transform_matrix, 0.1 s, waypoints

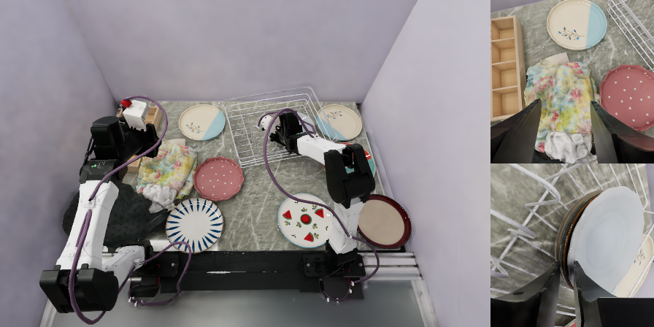R 491 -189 73, 70 10 -71, 67 -44 60, 17. L 326 281 280, 87 -23 -43, -26 -97 0, 54. Camera -174 3 955, 52 -2 -85, -1 -100 2
right matrix: 0.251 0.668 0.701 0.491 0.894 -0.438 0.096 -0.189 0.371 0.602 -0.707 0.073; gripper: 0.017
left matrix: 0.417 -0.259 0.871 0.326 -0.114 -0.966 -0.233 0.281 0.902 -0.002 -0.433 0.280; gripper: 0.054

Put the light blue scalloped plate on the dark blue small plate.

right matrix: 0.250 0.676 0.693 0.486 0.897 -0.431 0.097 -0.185 0.364 0.598 -0.714 0.083; gripper: 0.016
left matrix: 0.423 -0.257 0.869 0.326 -0.107 -0.966 -0.234 0.280 0.900 0.005 -0.436 0.280
